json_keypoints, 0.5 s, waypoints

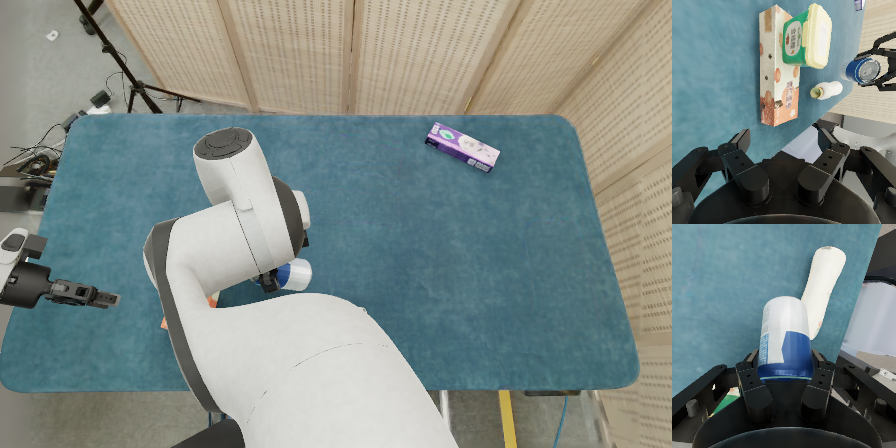R 419 130 155, -23 -5 -97, -93 -30 23, 61. L 337 434 130, -6 -76 -64, -1 -64 77, 85. Camera 263 -1 839, 36 2 -93, 8 -100 1
{"right": {"points": [446.6, 136.0, 272.0, 456.7, 141.8, 145.8, 381.3, 117.6, 165.0]}, "left": {"points": [344.5, 525.7, 206.7, 336.9, 400.3, 169.7, 337.5, 467.7, 89.4]}}

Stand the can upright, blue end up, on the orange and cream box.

{"right": {"points": [430.0, 215.0, 265.6, 388.2, 274.0, 167.7, 357.8, 246.3, 172.7]}, "left": {"points": [344.4, 525.6, 206.6, 336.8, 400.2, 169.7, 337.4, 467.7, 89.3]}}
